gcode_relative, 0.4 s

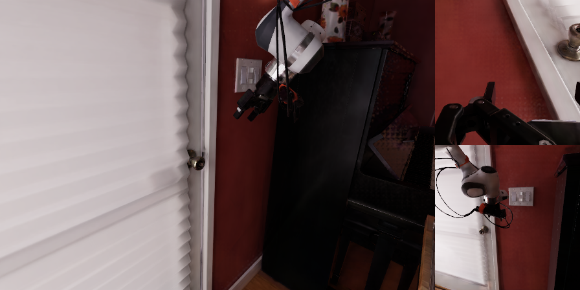R 631 -60 245, 53 22 -82, -6 97 22, 88. Camera 160 588 410, 63 -71 -31, -74 -68 3

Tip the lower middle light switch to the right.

G91 G1 X25.2 Y-81.5 Z64.9 A-7.7 B0.8 C1.6 S87.4
